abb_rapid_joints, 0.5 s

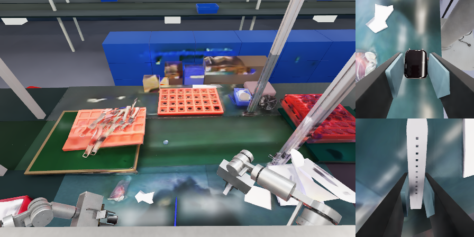R joints 128 -96 36 42 28 -72 -99, 404 -256 37, 0 0 -100, -65 -76 0, 17. L joints -81 -55 137 -99 -47 42 56, 258 291 53, 5 -57 -82, -100 -9 0, 34. Torso joints 148. Base. Camera 73 2 876, 69 0 -73, -1 -100 0
T_ROB_R: MoveAbsJ [127.9,-96.2,35.7,41.7,27.8,-72.4,-99.4], vmax, fine, tool0;
T_ROB_R: g_MoveTo 16.9;
T_ROB_L: MoveAbsJ [-80.8,-55.2,137.2,-98.7,-47.4,42.3,55.5], vmax, fine, tool0;
T_ROB_L: g_MoveTo 34.4;
Set_torso [148.0];
Set_base [0.0,0.0,0.0];

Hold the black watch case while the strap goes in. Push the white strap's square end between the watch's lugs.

T_ROB_R: MoveAbsJ [126.2,-96.3,36.3,44.5,26.2,-73.5,-94.5], vmax, fine, tool0;
T_ROB_R: g_MoveTo 11.0;
T_ROB_L: MoveAbsJ [-81.0,-59.6,138.3,-99.4,-40.6,44.7,50.0], vmax, fine, tool0;
T_ROB_L: g_MoveTo 28.7;
Set_base [-0.1,0.0,0.0];
